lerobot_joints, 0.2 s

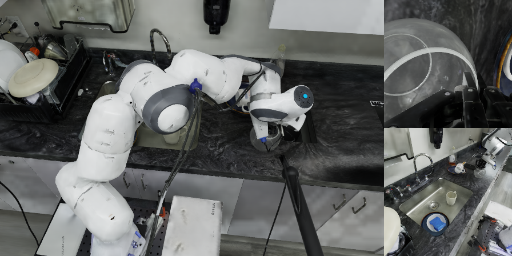R joints -35 29 -19 -102 47 128 -16, 489 -484 84, 43 17 -88, 82 33 47, 5. Camera -263 -297 944, 62 9 -78, 14 -99 0
{"j1.pos": -35.1, "j2.pos": 28.9, "j3.pos": -19.3, "j4.pos": -101.6, "j5.pos": 47.5, "j6.pos": 127.8, "j7.pos": -15.7, "grip.pos": 6}

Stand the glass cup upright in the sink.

{"j1.pos": -33.9, "j2.pos": 25.1, "j3.pos": -20.7, "j4.pos": -101.6, "j5.pos": 44.8, "j6.pos": 125.0, "j7.pos": -12.7, "grip.pos": 0}
